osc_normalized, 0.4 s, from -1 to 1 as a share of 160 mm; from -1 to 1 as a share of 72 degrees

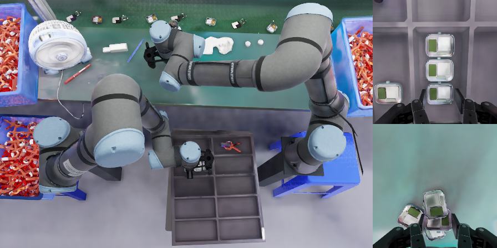R 381 74 31, 12 -14 -98, 97 25 8, 49. L -33 -8 -155, 0 0 -100, -100 -8 0, 54. Camera -266 11 1134, 32 0 -95, 4 -100 1

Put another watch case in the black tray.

[0.009, -0.062, 0.064, 0.002, 0.001, 0.001, 0.21, 0.017, 0.024, 0.264, -0.002, -0.002, 0.012, -0.23]
